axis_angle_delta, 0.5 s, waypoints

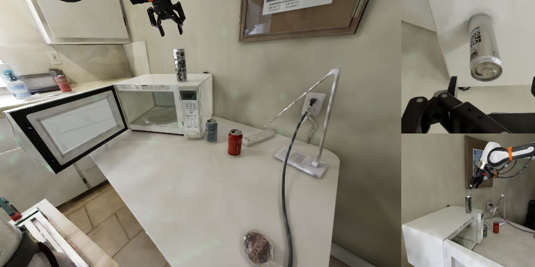R 720 116 518, 46 6 -89, -15 99 -1, 89. Camera 92 -363 456, 75 43 -50, 47 -88 -5

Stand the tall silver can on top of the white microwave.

position: -1.0 -0.1 0.3; rotation: 0.78 0.54 0.31 1.0
